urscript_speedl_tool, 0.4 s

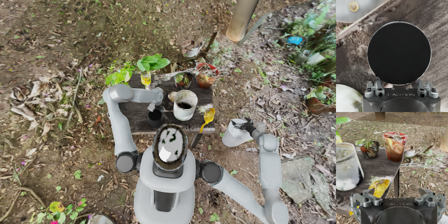R 518 1121 531, -22 59 78, 97 2 26, 101. L -43 1334 693, 6 99 9, -87 1 50, 60. Camera 1377, 2 89 46, 100 -2 0

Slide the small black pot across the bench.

speedl(in_tool([0.000, 0.000, 0.000, 0.00, 0.00, 0.00]), a=5) # right
rq_move(0) # right
speedl(in_tool([0.089, 0.001, -0.009, 0.00, 0.00, 0.00]), a=5) # left
rq_move(103) # left
